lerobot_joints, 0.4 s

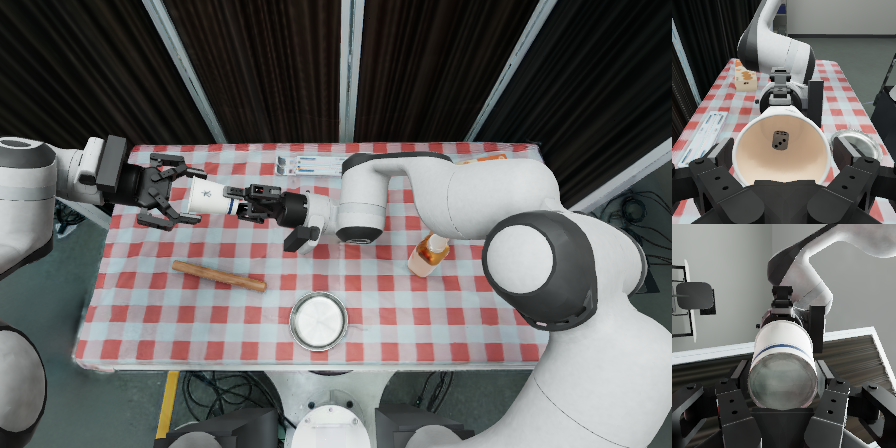R joints -24 52 44 -117 94 100 62, 497 161 248, 0 91 42, 0 -42 91, 56. L joints -19 11 41 -125 -63 89 95, 494 208 268, 0 -91 -42, -100 0 1, 85. Camera 167 -45 893, 39 -1 -92, -2 -100 0
{"right_j1.pos": -23.6, "right_j2.pos": 51.5, "right_j3.pos": 43.7, "right_j4.pos": -117.0, "right_j5.pos": 93.7, "right_j6.pos": 99.6, "right_j7.pos": 61.9, "right_grip.pos": 66, "left_j1.pos": -19.0, "left_j2.pos": 11.3, "left_j3.pos": 40.6, "left_j4.pos": -124.8, "left_j5.pos": -62.8, "left_j6.pos": 88.7, "left_j7.pos": 94.7, "left_grip.pos": 100}

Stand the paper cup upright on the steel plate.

{"right_j1.pos": -23.6, "right_j2.pos": 51.5, "right_j3.pos": 43.7, "right_j4.pos": -117.0, "right_j5.pos": 93.7, "right_j6.pos": 99.6, "right_j7.pos": 61.9, "right_grip.pos": 66, "left_j1.pos": -19.4, "left_j2.pos": 11.6, "left_j3.pos": 40.0, "left_j4.pos": -125.3, "left_j5.pos": -63.9, "left_j6.pos": 89.3, "left_j7.pos": 95.0, "left_grip.pos": 75}
